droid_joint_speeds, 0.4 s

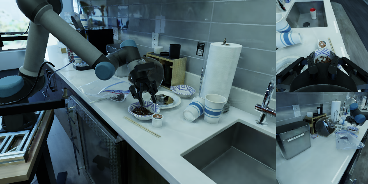R joints -198 -68 109 -157 -120 46, 612 -182 88, 21 -58 -79, -94 -34 0, 57. Camera 391 -888 460, 22 89 -40, 97 -23 1

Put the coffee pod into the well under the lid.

[-0.01, 0.04, -0.01, -0.10, -0.04, -0.05, 0.22]
